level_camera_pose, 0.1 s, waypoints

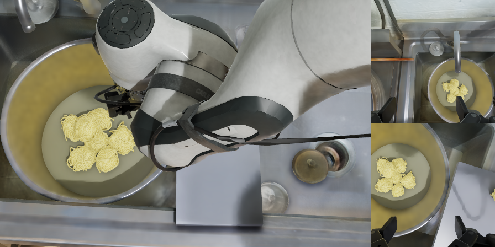R -58 860 391, 3 99 15, 96 -7 29, 88. L -359 565 399, 1 89 46, 100 2 -6, 90. Camera 950, 0 92 38, 100 0 0
R485715348503599515596493529088 L410641350501589546600502494090

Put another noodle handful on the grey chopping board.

R475722349505599513595492529088
